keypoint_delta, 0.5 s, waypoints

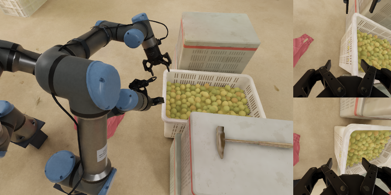R 82 724 671, 37 88 -30, 92 -39 0, 87. L 29 745 482, 34 81 47, 92 -38 0, 88. Camera 1073, 0 82 57, 100 0 0

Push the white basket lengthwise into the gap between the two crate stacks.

R497499499495502500503499500 L495499501
